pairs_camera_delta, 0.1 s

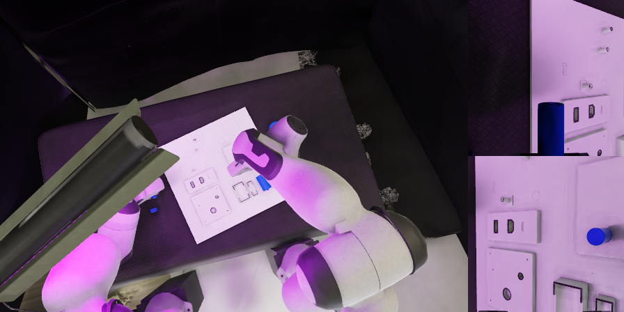R 39 44 1137, -47 46 76, 75 -25 61, 40. L -272 127 1128, 49 -4 87, 76 -47 -45, 13. Camera 1257, 0 -21 -98

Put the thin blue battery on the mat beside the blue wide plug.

R: position x=+26 y=+23 z=+8 rotation rx=+5.1 ry=+8.5 rz=-1.8 grip=+2 | L: position x=-23 y=+22 z=+10 rotation rx=-3.5 ry=-8.3 rz=+2.3 grip=-13
